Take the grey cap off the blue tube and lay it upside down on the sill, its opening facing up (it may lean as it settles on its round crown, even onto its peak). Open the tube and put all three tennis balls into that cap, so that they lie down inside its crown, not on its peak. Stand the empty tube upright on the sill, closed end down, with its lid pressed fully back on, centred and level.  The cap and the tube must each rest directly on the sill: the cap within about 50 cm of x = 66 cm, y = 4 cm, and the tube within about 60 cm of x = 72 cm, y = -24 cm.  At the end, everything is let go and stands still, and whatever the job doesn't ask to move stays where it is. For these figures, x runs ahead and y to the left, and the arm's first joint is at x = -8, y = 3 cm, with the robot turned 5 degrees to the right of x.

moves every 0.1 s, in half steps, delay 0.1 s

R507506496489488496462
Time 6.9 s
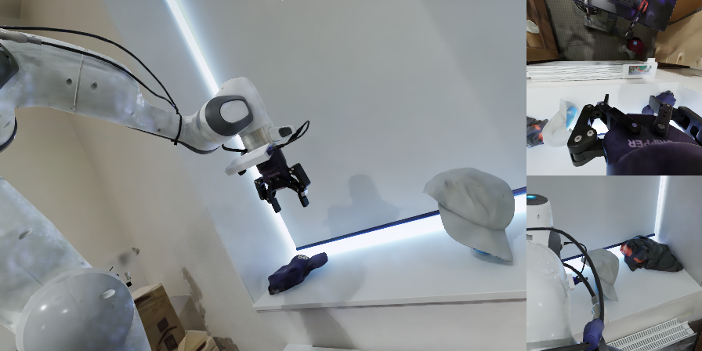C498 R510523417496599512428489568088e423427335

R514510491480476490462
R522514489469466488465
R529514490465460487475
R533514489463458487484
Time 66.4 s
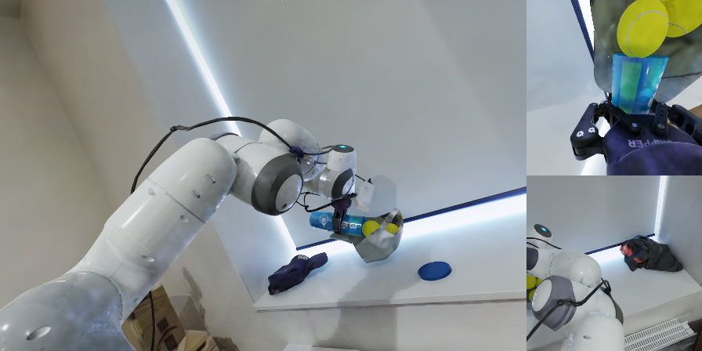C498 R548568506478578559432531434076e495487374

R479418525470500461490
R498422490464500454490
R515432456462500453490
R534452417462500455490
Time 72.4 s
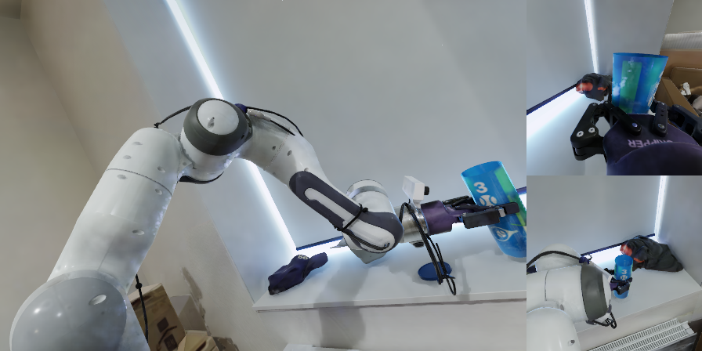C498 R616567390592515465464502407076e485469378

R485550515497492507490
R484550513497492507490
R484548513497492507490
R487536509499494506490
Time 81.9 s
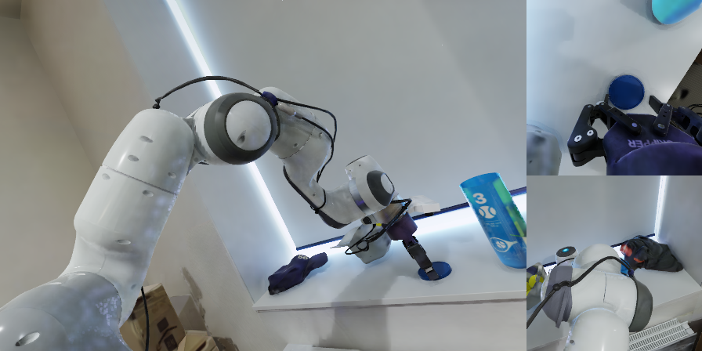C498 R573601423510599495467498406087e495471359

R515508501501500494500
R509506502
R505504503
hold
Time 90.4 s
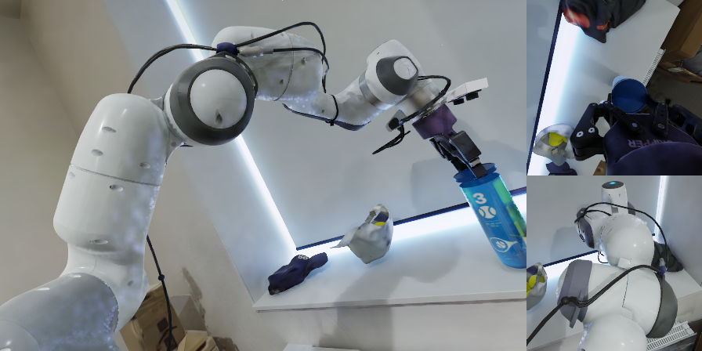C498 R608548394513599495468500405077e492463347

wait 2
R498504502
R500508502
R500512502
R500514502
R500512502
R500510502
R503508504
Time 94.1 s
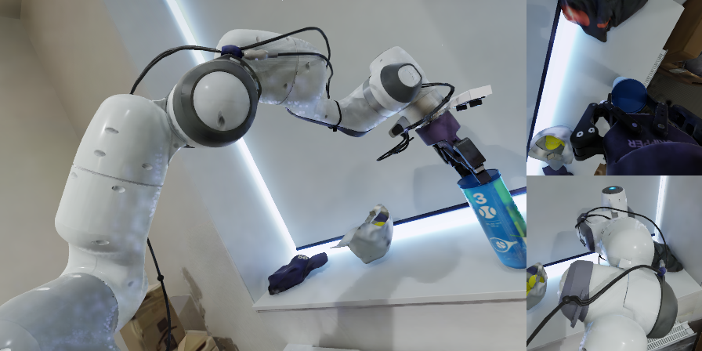C498 R608552395514599495469500405077e493464347

R498500498500502502511
R498488498500502502511
R498474500500502502506
R495418503
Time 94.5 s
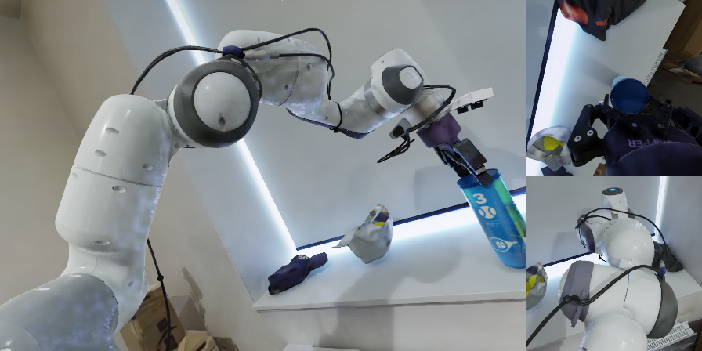C498 R608554394513599495469499405087e493463347

R489368506
R487374505
R485396505
R483434506
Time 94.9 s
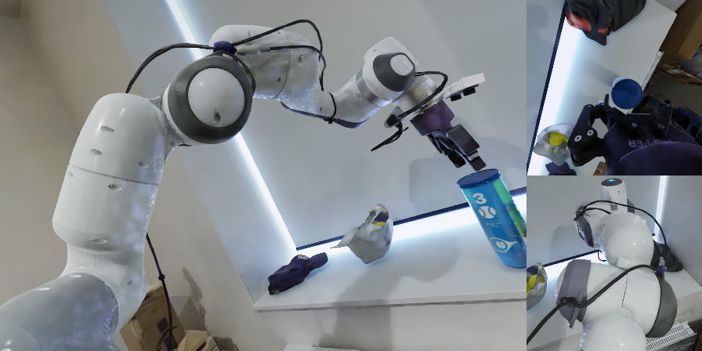C498 R608542394515599494468499405087e492461348

R485464505503502505500
R485476507503502505500
R487476507503502505500
R489476506
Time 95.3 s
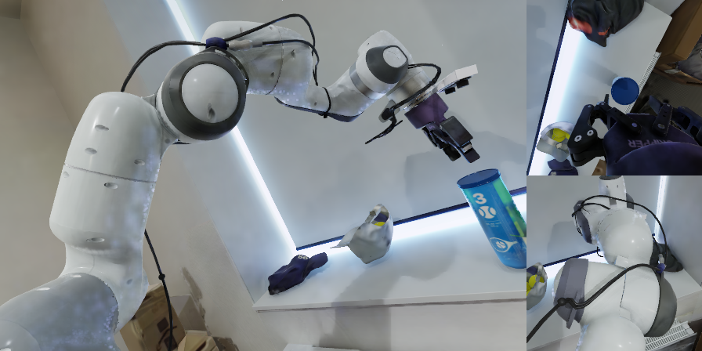C498 R607540395514599494468499405087e490460348

R493476506
R496482503
R498492500
hold
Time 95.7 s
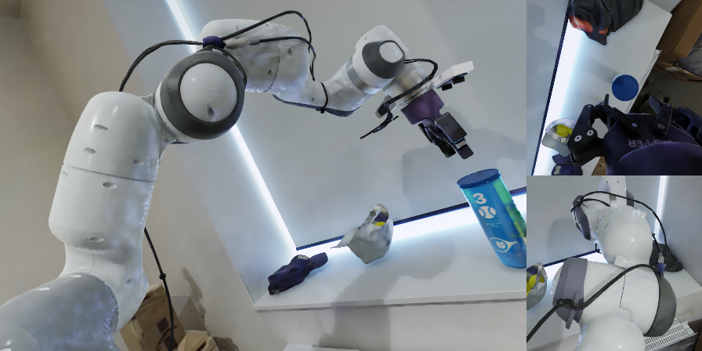C498 R606537395513599495467500406087e490459348

R500504498
R500506500
R500506500
R500506500
R500506500
R500506500
R502504500
hold
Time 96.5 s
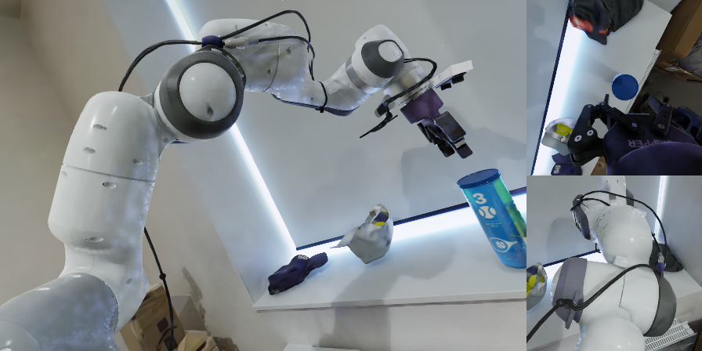C498 R606537395513599495467499406087e490459348

hold
hold
hold
hold
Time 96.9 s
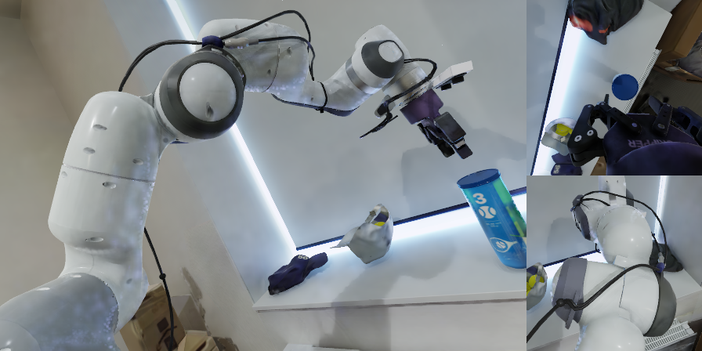C498 R606537395513599495467499406087e490459348

hold
hold
hold
hold
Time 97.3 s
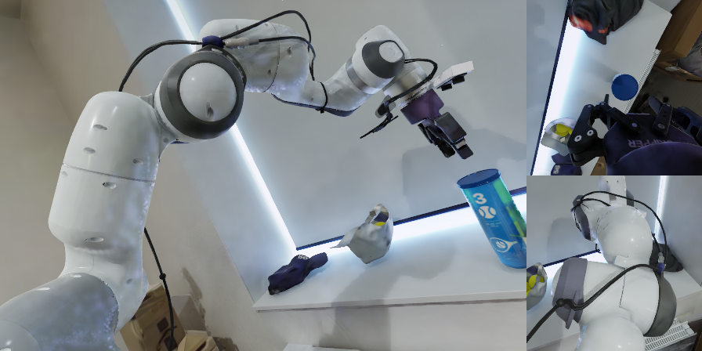C498 R606537395513599495467499406087e490459348

hold
hold
hold
hold
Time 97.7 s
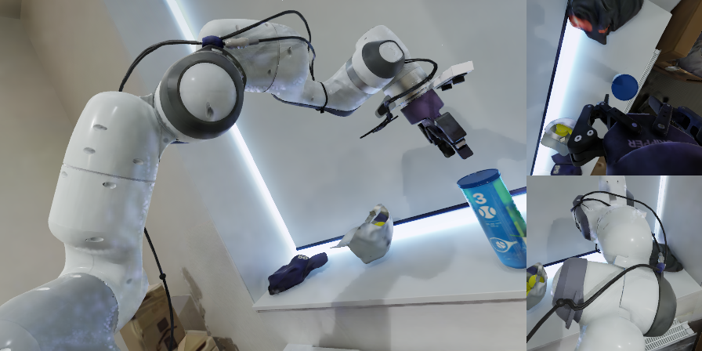C498 R606537395513599495467499406087e490459348

done
